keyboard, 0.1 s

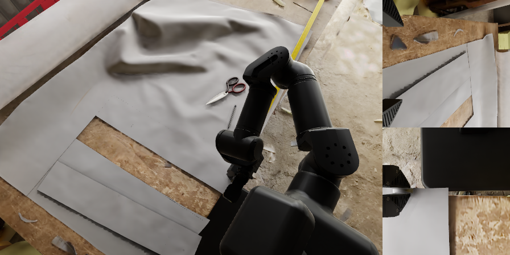R 177 1015 187, -1 100 0, -84 -1 55, 9. L -306 907 -137, -52 59 62, 75 -3 66, 108. Camera 1034, 0 93 38, 100 0 0

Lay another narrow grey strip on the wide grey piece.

R> a1 r7 s1 k1 j1 x9
